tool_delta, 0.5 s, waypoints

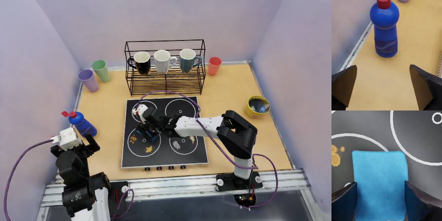R -101 814 387, -58 71 40, 57 0 82, 65. L -363 677 272, -42 23 88, 90 -1 44, 84. Camera 879, -1 85 52, 100 2 0

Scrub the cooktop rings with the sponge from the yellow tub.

R458503504499489499459 L500500500500500500501
